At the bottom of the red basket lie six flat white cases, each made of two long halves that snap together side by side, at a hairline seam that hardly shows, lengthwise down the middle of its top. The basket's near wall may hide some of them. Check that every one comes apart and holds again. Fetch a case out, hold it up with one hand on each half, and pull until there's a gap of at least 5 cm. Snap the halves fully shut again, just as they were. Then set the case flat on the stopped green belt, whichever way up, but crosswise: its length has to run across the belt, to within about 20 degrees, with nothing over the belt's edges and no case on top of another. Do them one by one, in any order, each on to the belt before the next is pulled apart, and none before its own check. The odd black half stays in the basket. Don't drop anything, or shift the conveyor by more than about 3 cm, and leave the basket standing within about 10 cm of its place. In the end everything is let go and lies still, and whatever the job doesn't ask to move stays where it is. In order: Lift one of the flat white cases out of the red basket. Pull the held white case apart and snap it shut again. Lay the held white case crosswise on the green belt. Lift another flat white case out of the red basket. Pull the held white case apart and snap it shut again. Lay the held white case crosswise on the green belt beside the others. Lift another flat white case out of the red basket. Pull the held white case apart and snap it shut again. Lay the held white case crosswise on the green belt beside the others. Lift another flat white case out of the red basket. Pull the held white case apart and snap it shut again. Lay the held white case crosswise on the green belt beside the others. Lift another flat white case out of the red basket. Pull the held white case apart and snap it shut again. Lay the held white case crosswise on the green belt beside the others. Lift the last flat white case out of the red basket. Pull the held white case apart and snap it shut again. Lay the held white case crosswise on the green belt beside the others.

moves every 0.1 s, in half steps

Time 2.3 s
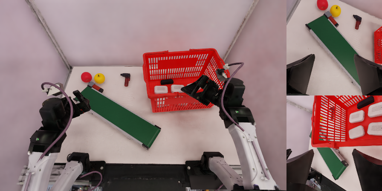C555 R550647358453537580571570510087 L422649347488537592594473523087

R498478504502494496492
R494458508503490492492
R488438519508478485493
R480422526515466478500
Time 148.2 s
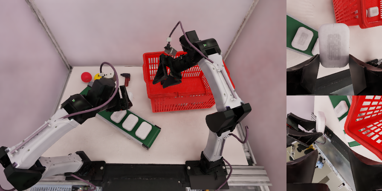C555 R514635359425566507565572526067 L477651346536565567591460490060

R545546562534482478511 L455542530515538519490
R546546563534480478500 L455542530515538519490
R548548562532480476500 L456544532517538519490
R548546562532478476500 L457542530516538518490
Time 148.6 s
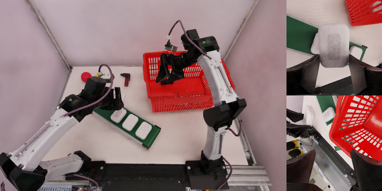C555 R520641369430570512567560542078 L465660352534568565594476477060

R549550561532478476500 L456544532518538516490
R552552558531476475500 L454544533518538516490
R552552555531476475500 L454546533520538517490
R555554558530474476500 L457548533520538517490
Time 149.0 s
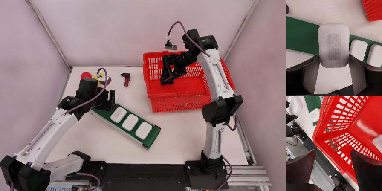C555 R526647377434574515567548556078 L454669357532570564593489466060

R557556557528472475500 L460550533519540515490
R557554557530472476500 L463548533521538514490
R562558554530468473500 L467554532518536511490
R567562553528466472500 L473564530517534509490
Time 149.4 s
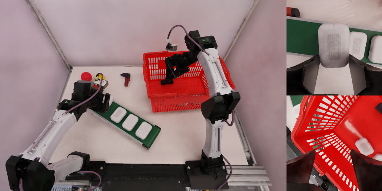C555 R533654384439578517563535569078 L445677361531570564590501456060

R560558548525470474500 L486556523512530505490
R565566549523468474500 L498550518511524501490
R568566546521464473500 L509540516511520498490
R562560539518468475500 L514532512510516493490
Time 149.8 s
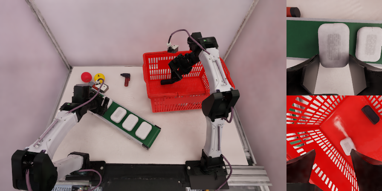C555 R540660389443581517557523579078 L441685363532570564586506450060

R570568536516464472500 L514522509507512493490
R575568532514462471500 L514510506506510492490
R567558526511466474500 L514502506505510490490
R574566519507464472500 L514504504503508489490
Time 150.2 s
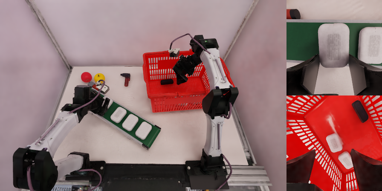C555 R549669395450585516546510588078 L441687364533569564585508448060

R579566513506460471500 L514506501502508490490
R570556507506464473500 L516506499502508490490
R578560500501462472500 L514506498500506492490
R582568496499460472500 L510504496499506493490
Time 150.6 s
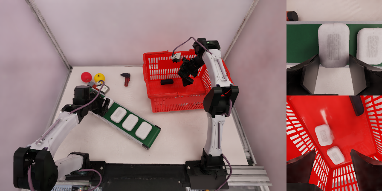C555 R558675397456589514532501595078 L442687364536568564584506446060

R572560497498464474500 L506502497
R580566490494462473500
R584566486493460471500
R574560487493462474500
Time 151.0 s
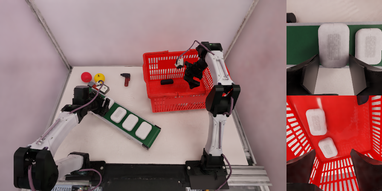C555 R567680397463592510519498598078 L443687364539567564583505445060

R580562482492462473500
R583564476489460473500
R576560474490464474500
R572554475490466477500
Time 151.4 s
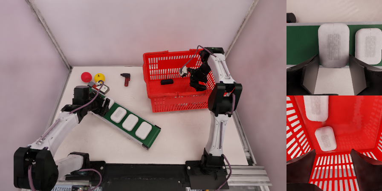C555 R578690394472596501503500600078 L443687364539567564583505445060

R563546478493470480500
R555536480494472481500
R549530480494476484500
R539516484496482487500
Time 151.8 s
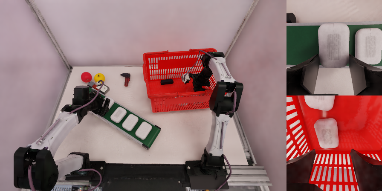C555 R584697393478598496492502600078 L443687364539567564583505445060

R530512486498486489500
R525510486498488491500
R522508486498490491500
R522504486499492493500
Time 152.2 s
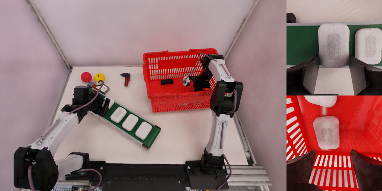C555 R586701392480598495488503599078 L443687364539567564583505445060

R522502486499492493500
R522500486499492493500
R519492488499494493500
R516486488499494493500
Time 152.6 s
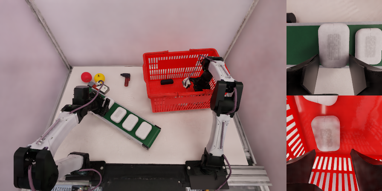C555 R587703392481598495487503599078 L443687364539567564583505445060

R515482487497496494500
R514482485497496494500
R514482485497496494500
R514482485497496494500
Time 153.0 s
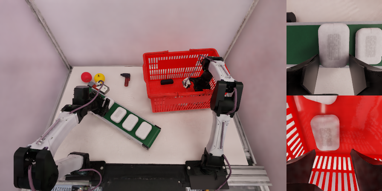C555 R588703393482598495486502599078 L443687364538567563583505445060

R511484485497496497500
R508486485
R505492488
R500500492
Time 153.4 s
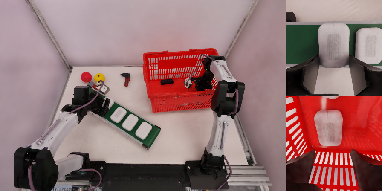C555 R589701391484599494485503599078 L443688364538567563583505445060

R499502496
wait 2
R499504501
R497504503
R497502503
R497502503
R499502501
R499502501
R499502501
R501518499 L501512501496500501490
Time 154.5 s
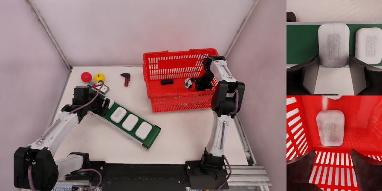C555 R589701390484598493485504599078 L443688364538567563583505445060

R506534495500500497500 L503524500493500501490
R505548493 L503534500489500502490
R507548499 L501538499486500502490
R510538508507498496500 L503532500489502502490
